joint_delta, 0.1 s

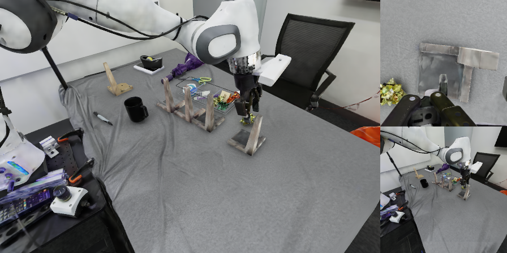R joints -31 52 6 -66 -16 130 -126, 713 -407 182, 12 -23 -97, -96 -27 -6, 62. Camera 263 -713 611, 40 62 -68, 81 -59 -6

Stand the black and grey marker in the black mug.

R541311479221442598602501
